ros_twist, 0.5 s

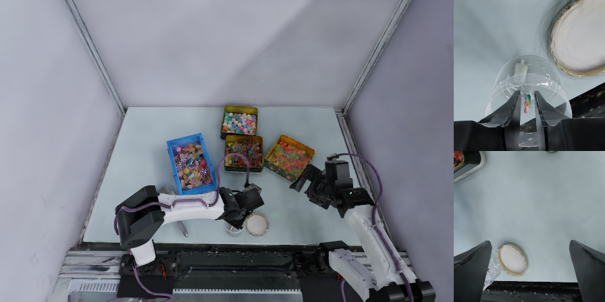R 222 -239 135, 59 19 -79, -34 -83 -45, 84. L 145 1 48, 30 -19 -93, -57 -82 -2, 13. Camera -159 30 951, 56 0 -83, 0 -100 0

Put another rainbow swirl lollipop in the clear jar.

right_twist: {linear: {x: 0.000, y: 0.000, z: 0.000}, angular: {x: 0.00, y: 0.00, z: 0.00}}
right_gripper: {position: 0.084}
left_twist: {linear: {x: 0.035, y: 0.023, z: 0.139}, angular: {x: 0.00, y: 0.00, z: 0.00}}
left_gripper: {position: 0.012}
